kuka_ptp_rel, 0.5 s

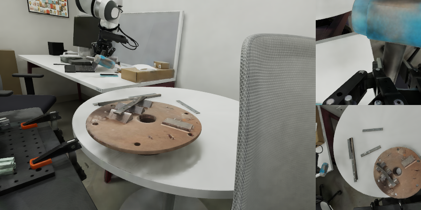R joints 15 40 32 -93 -5 131 -46, 486 510 169, -16 24 -96, -99 -2 15, 27. Camera 150 -499 298, 57 75 -34, 81 -58 9

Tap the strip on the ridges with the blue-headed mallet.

PTP_REL {A1 16.32, A2 15.85, A3 -9.49, A4 18.60, A5 -11.28, A6 8.16, A7 5.20}
GRIP(0.2)
